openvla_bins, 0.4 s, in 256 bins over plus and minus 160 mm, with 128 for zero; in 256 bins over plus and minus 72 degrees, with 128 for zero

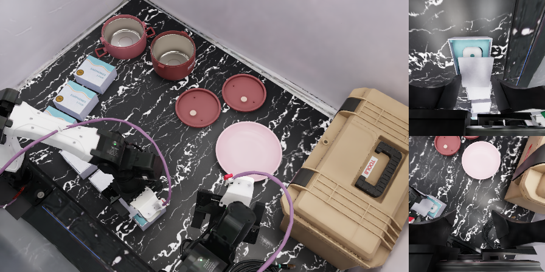R 53 184 970, 15 -39 91, 97 22 -7, 92. L -199 162 1110, 13 66 74, -73 57 -38, 77. Camera 1131, 3 -45 -89

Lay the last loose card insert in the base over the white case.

128 128 128 128 128 128 255 128 128 127 128 128 128 199
